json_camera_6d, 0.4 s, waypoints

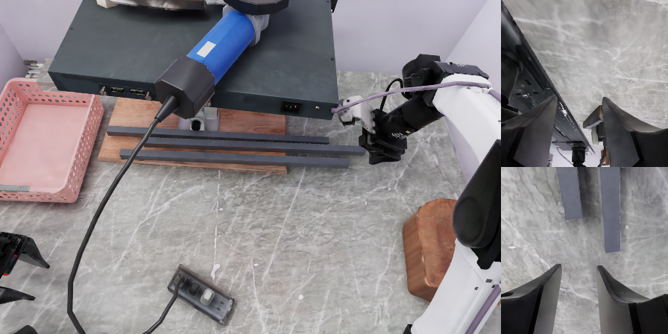R 270 -32 763, -42 36 83, 14 -88 45, 34. L -362 185 563, 4 54 84, 17 -83 53, 47. Camera 700, 6 -51 -86
{"right": {"position": [0.270, -0.032, 0.763], "rotation": [-0.894, -0.311, -0.322, 0.143, -0.880, 0.454], "gripper": 0.034}, "left": {"position": [-0.362, 0.185, 0.563], "rotation": [-0.984, -0.124, 0.126, 0.172, -0.834, 0.525], "gripper": 0.047}}

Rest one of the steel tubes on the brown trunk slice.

{"right": {"position": [0.265, -0.020, 0.772], "rotation": [-0.921, -0.214, -0.326, 0.011, -0.850, 0.527], "gripper": 0.034}, "left": {"position": [-0.362, 0.185, 0.563], "rotation": [-0.984, -0.124, 0.126, 0.172, -0.834, 0.525], "gripper": 0.048}}
